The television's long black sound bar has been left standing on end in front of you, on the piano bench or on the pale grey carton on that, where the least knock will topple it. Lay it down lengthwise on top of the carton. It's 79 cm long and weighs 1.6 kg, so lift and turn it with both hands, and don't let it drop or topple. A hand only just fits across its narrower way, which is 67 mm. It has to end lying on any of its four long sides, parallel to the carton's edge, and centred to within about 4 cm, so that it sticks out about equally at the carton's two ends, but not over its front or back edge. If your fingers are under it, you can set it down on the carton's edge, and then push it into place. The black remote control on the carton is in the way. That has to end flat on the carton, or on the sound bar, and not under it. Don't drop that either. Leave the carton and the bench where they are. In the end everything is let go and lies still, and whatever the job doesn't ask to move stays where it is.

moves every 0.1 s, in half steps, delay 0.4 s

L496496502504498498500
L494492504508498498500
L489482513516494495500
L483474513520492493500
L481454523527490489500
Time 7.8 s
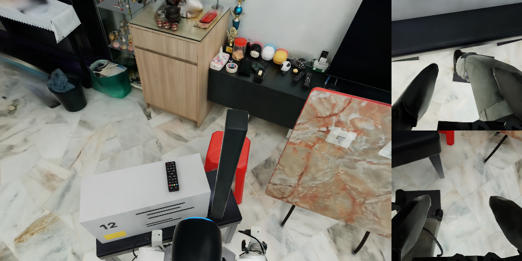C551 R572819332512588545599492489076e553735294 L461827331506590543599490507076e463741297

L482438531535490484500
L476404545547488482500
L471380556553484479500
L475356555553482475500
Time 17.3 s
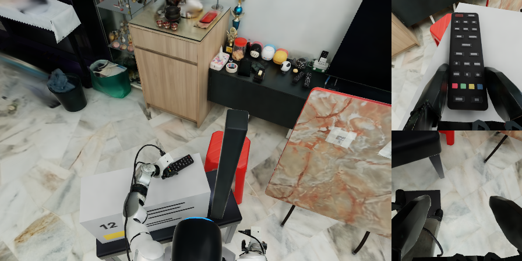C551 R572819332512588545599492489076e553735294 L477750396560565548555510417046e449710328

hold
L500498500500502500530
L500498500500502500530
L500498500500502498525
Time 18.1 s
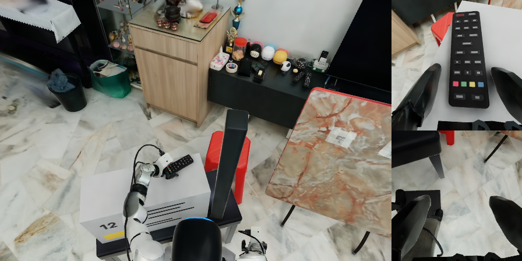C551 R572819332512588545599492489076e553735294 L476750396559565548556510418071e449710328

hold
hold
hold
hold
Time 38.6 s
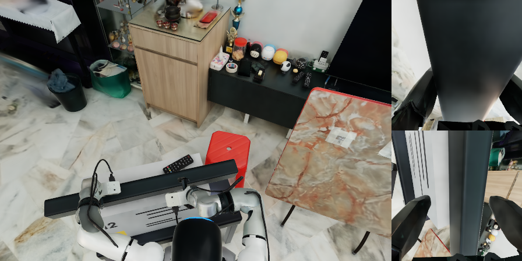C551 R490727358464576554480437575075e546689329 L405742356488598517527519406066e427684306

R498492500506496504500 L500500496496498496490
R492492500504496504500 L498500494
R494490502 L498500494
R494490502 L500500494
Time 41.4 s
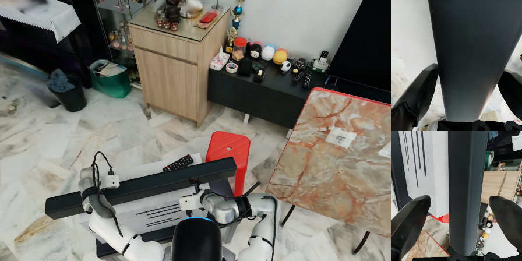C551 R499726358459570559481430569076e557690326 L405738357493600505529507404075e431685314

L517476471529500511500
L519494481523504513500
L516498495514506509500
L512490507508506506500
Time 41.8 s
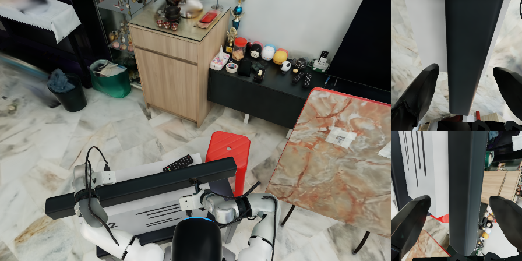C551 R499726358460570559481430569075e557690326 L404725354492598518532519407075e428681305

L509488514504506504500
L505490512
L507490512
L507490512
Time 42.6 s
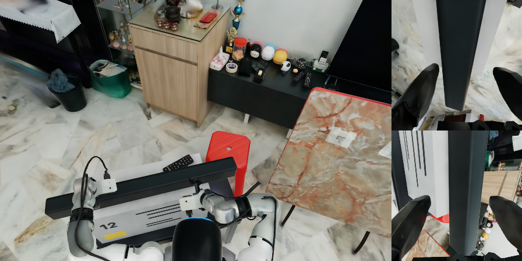C551 R499726358460570559481430569076e557690326 L407725351487596527529529409075e425682293

hold
hold
hold
hold
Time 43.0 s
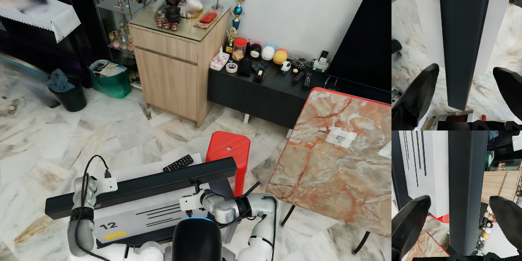C551 R499726358460570559481430569076e557690326 L407724352487595528528530409075e425682293

hold
hold
hold
hold
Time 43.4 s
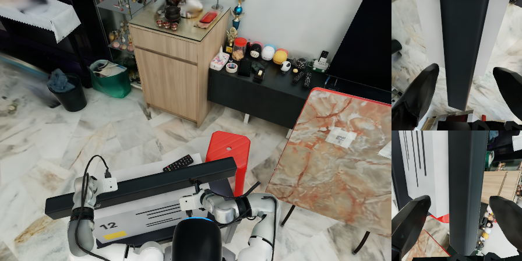C551 R499726358460570559481430569076e557690326 L407724352487595528528530409075e425682293

hold
hold
hold
hold
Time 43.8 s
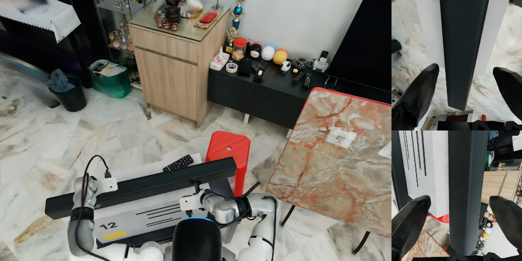C551 R499726358460570559481430569076e557690326 L407725352487595528528530409075e425682293

done
